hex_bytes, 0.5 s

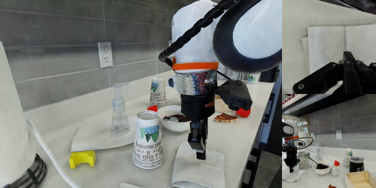R 145 277 344, 12 99 -6, -47 1 -88, 0. Camera 320, -1 31 95, 100 3 0

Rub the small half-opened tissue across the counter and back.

7EB7FA88A800800800FFF
